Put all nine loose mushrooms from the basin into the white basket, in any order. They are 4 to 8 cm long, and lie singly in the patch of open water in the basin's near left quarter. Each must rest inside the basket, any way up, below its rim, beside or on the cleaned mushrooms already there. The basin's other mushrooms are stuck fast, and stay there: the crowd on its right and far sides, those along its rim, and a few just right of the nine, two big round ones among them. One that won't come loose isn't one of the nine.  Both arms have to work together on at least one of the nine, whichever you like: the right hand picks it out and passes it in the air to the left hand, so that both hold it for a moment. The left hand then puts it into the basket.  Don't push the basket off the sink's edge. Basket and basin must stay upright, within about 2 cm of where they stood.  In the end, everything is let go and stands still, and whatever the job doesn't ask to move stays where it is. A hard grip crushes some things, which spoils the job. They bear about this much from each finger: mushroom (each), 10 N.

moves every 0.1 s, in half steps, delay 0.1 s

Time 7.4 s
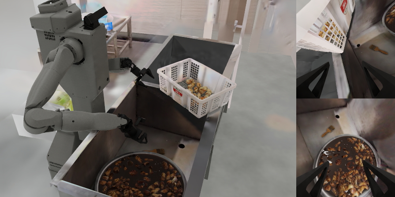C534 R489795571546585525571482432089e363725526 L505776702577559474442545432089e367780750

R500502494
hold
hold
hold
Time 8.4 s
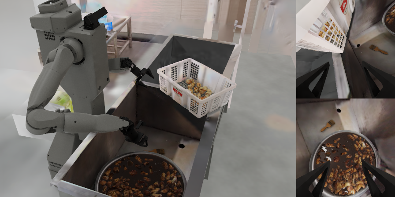C534 R490803567537590523579482441081e369728527 L505776702577559474442545432089e367780750

R540550498486472509495
R539550496484470510495
R537552497484470510495
R538552499486470509495
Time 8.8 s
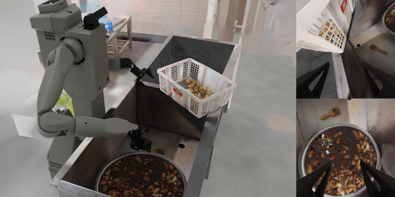C534 R495815565525595519591484461073e380734529 L505776702577559474442545432089e367780750

R534554500486470509495
R532556501484470510495
R530558502484470510495
R529558502484468510495
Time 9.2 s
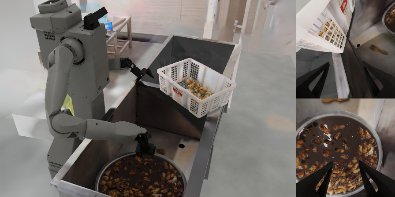C534 R500828563513598513598489483065e392739533 L505776702577559474442545432089e367780750

R525558504485468512495
R519532506492482507495
R517526506493486505495
R511532502491482505495
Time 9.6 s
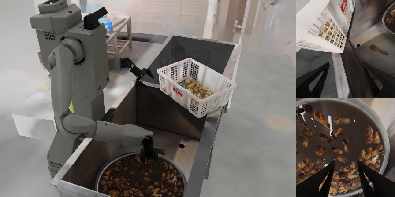C534 R503836564505600507600495500057e402743538 L505776702577559474442545432089e367780750

R509538497489482506495
R507524508493488505495
R506518511497492503495
R505518507498494501495
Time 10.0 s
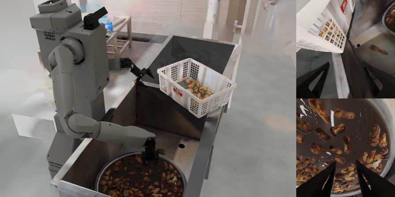C534 R503842563501600502600499508049e406744540 L505776702577559474442545432089e367780750

R507518502498496501495
R503518501499496503495
R502518506498496501495
R503516508498496501495
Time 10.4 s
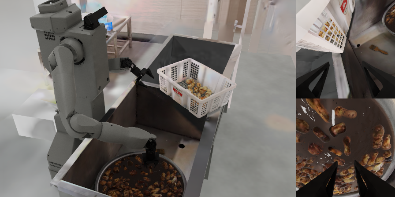C534 R503845562500600501600500510041e407745541 L505776702577559474442545432089e367780750

R502516506498496501495
R502512506
R502506506
R501504504
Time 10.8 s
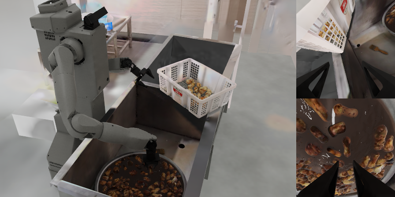C534 R504847562500600500599500511037e408746542 L505776702577559474442545432089e367780750

R501502504
R501502504
R501502504
R501502504
hold
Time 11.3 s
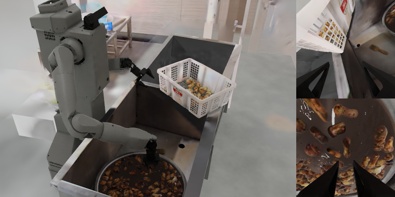C534 R504847563500600500599500511037e408746542 L505776702577559474442545432089e367780750

hold
hold
R503510501
R503518503500498500500
R504530505500496500500
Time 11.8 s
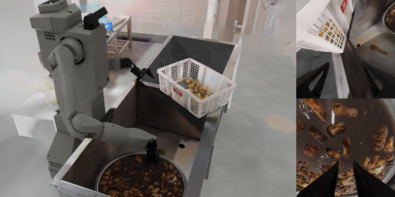C534 R505849562500600500599500512037e409747543 L505776702577559474442545432089e367780750

R501538508500494500500
R498536507
R498530505
R501522502501498502500
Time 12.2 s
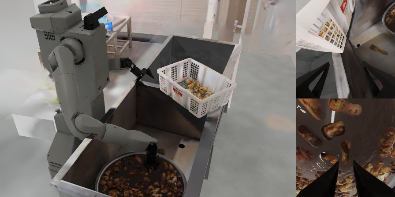C534 R505855563500600500599500515037e411749546 L505776702577559474442545432089e367780750

R501518502
R501516502
R499516503
R499516503
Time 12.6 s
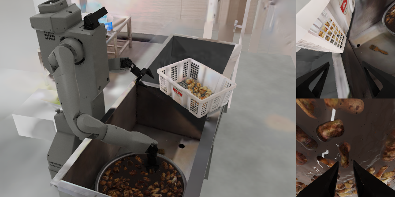C534 R505858563500600500599500515037e412751547 L505776702577559474442545432089e367780750

R499516503
R499510503
R499504503
hold
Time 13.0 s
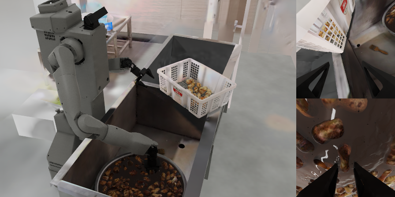C534 R505860563499600500599501515037e413752548 L505776702577559474442545432089e367780750

hold
R498500501500500500495
R498500501500500500495
R498500501500500500492
R500500500500500500492
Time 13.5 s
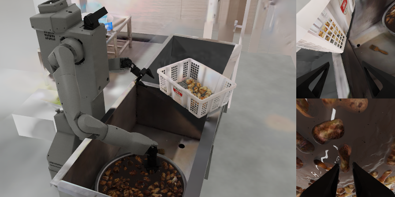C534 R505860563499600500599501515029e413752548 L505776702577559474442545432089e367780750

R500500500500500500492
R500500500500500500493
R500500500500500500495
hold
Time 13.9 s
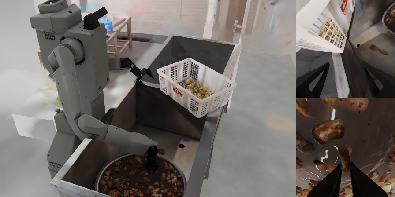C534 R505860563499600500599501515019e413752548 L505776702577559474442545432089e367780750

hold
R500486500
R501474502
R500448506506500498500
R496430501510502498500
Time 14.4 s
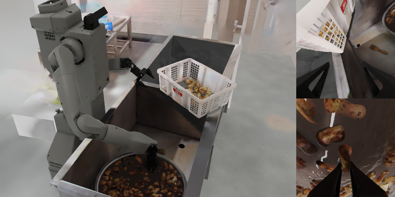C534 R504857566499600501599500517019e411750546 L505776702577559474442545432089e367780750

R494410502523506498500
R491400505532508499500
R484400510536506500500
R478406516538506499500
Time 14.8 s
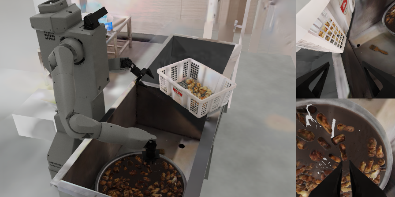C534 R503838569500597523599497513017e404744539 L505776702577559474442545432089e367780750

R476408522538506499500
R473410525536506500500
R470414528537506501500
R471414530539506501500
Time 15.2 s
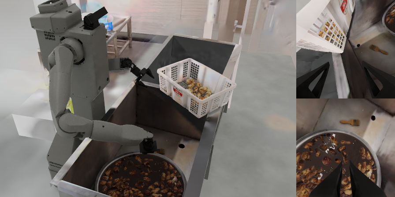C534 R499819576502587549600494507017e395738533 L505776702577559474442545432089e367780750

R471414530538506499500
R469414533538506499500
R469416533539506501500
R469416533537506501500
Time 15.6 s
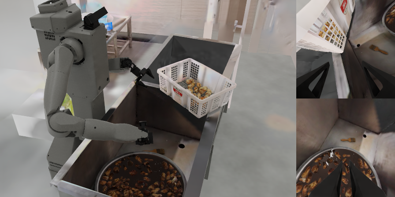C534 R494801584505570572600492500017e387735530 L505776702577559474442545432089e367780750

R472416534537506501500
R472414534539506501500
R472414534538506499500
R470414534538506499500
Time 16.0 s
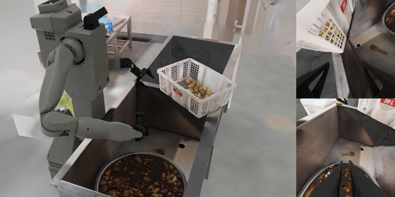C534 R489783591509547588600493493017e380731528 L505776702577559474442545432089e367780750

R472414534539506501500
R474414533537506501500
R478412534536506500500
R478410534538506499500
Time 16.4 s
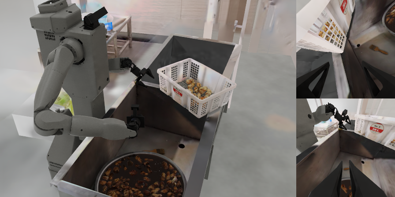C534 R483765599512521597599497488017e373729527 L505776702577559474442545432089e367780750

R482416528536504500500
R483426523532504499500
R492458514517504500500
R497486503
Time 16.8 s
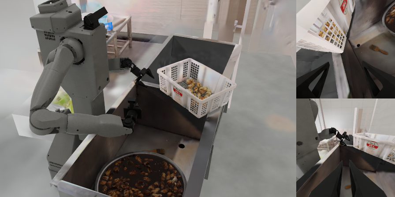C534 R481750604515499599599499485017e370727526 L505776702577559474442545432089e367780750

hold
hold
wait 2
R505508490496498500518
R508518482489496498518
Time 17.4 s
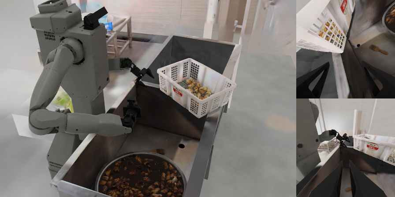C534 R481751604515500599599500485025e370727526 L505776702577559474442545432089e367780750

R519532472482496498510
R526538465478494498500
R529544462473492497500
R527548464473492497500
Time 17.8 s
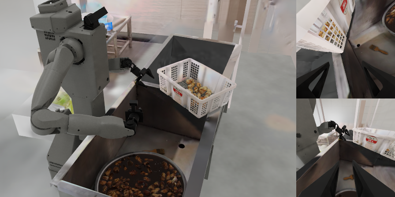C534 R485759595512517598599496489034e373728526 L505776702577559474442545432089e367780750

R527550464473492497500
R526552465473492497500
R526552467473492497500
R525552469473492497500
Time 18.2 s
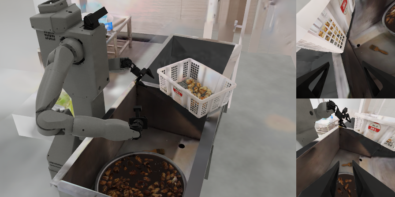C534 R489770587507537593600492495034e379730527 L505776702577559474442545432089e367780750

R524554472473492497500
R524554472475490496500
R522556473473490497500
R523558475473492497500
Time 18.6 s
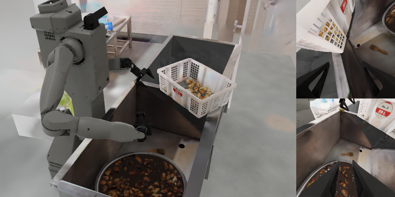C534 R493783580503555584600491502034e385732528 L505776702577559474442545432089e367780750

R520558478473492497500
R520560478473490497500
R518562480473490497500
R520560484475492496500
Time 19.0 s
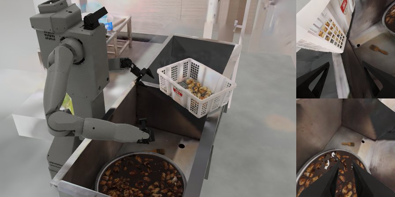C534 R496795574499571570599491511034e391734530 L505776702577559474442545432089e367780750

R518562485475492496500
R516564486473490497500
R515564488473490497500
R516564490473490497500
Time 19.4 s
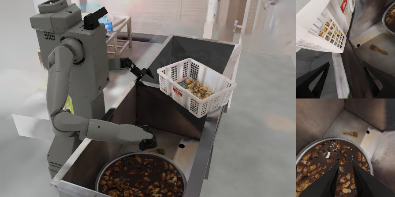C534 R499809569497584555598492518034e395736532 L505776702577559474442545432089e367780750

R514566491473492497500
R512566493473492497500
R509566497474492499500
R509568497474492499500
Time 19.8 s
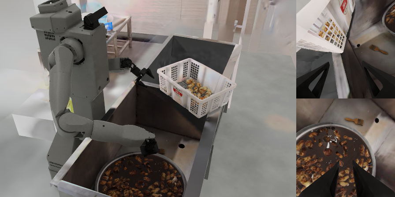C534 R500823565496593536597494525034e400739535 L505776702577559474442545432089e367780750

R511568500473490497500
R509566501473490497500
R505538507485494499500
R505534507489496500500
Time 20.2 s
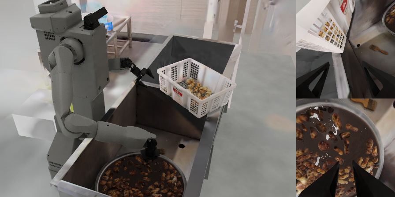C534 R501836565496598519595498531034e403743538 L505776702577559474442545432089e367780750

R506538500485496499500
R504542499485496499500
R502528510491496499500
R502522510
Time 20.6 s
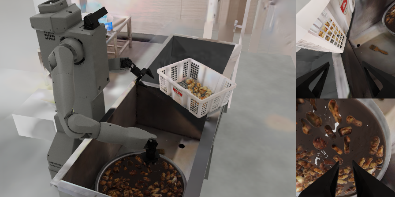C534 R503841564497599510594499533034e405745540 L505776702577559474442545432089e367780750

R501522504497498499500
R501522502
R498522507496498501500
R499520509
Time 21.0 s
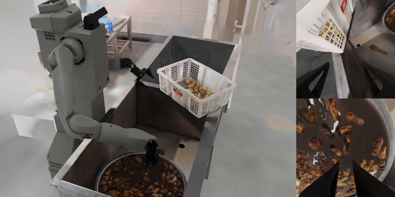C534 R503845563498600508594500533034e406746541 L505776702577559474442545432089e367780750

R501518508
R500516506498498501500
R500514504
R498510507
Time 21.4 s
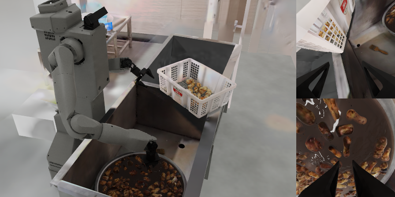C534 R503848563497600507594500534034e407747543 L505776702577559474442545432089e367780750

R500504506
R500502504
R500502504
R500502504
hold
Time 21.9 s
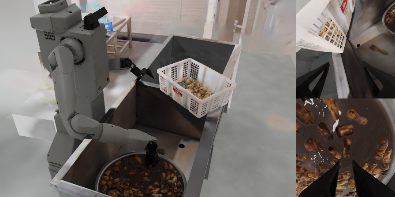C534 R503848564497600507594500534034e407748543 L505776702577559474442545432089e367780750

hold
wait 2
R501508504497502499500
R501514508
R500530511495504498500
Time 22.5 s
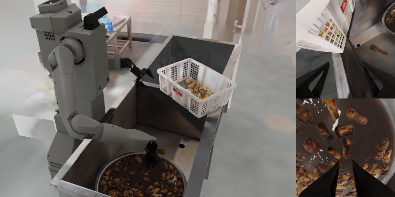C534 R503849564498600506594500533034e408748544 L505776702577559474442545432089e367780750

R499536509493506498500
R496534508494506500500
R498526505
R501520502
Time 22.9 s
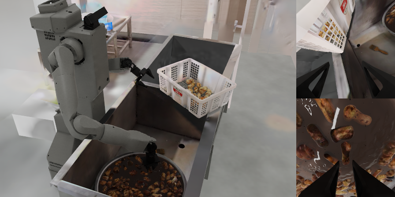C534 R503856566499600502595501530034e409751546 L505776702577559474442545432089e367780750

R501518497
R501516497497502499500
R498516501
R498516505
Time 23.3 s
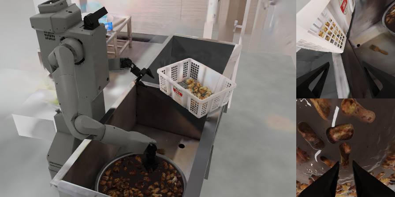C534 R503858565500600501596500530034e410752547 L505776702577559474442545432089e367780750

R499514503
R497510499
R499504498
hold
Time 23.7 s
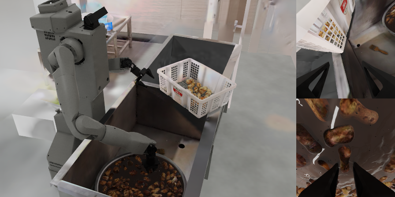C534 R503860566500600501596500529034e410753548 L505776702577559474442545432089e367780750

hold
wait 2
R500500500500500500495
R500500500500500500495
R500500500500500500495
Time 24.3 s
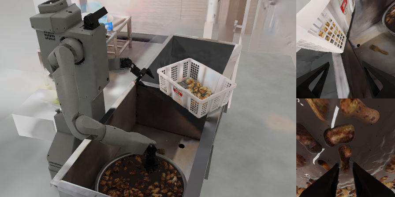C534 R503860566500600500596500529029e410753548 L505776702577559474442545432089e367780750

R500500500500500500495
R500500500500500500495
R500500500500500500495
R500500500500500500495
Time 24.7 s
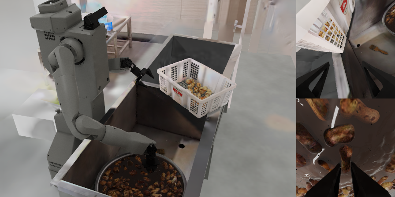C534 R503860566500600500596500529022e410753548 L505776702577559474442545432089e367780750

R500500500500500500495
R500500500500500500495
R500500500500500500495
R500500500500500500495
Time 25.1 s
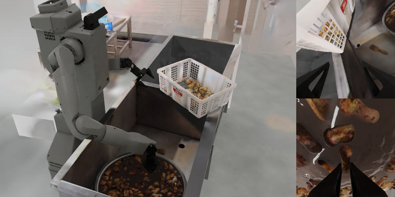C534 R503860566500600500596500529019e410753548 L505776702577559474442545432089e367780750

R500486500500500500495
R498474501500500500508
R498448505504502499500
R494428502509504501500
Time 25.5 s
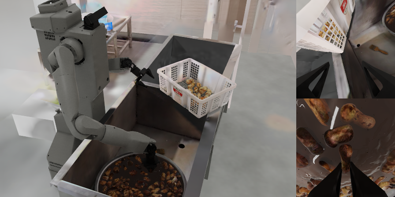C534 R502857568499600502595500530019e408751546 L505776702577559474442545432089e367780750

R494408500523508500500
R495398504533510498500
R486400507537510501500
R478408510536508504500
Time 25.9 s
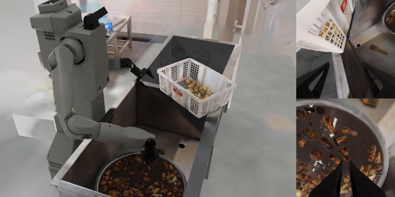C534 R501838571499597524597495524016e402746540 L505776702577559474442545432089e367780750

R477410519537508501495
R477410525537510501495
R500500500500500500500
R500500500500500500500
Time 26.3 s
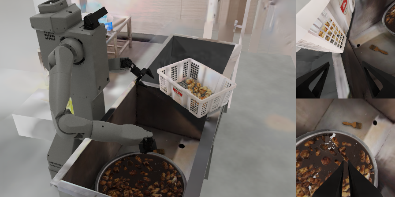C534 R499824572500592540598491519011e397741536 L505776702577559474442545432089e367780750

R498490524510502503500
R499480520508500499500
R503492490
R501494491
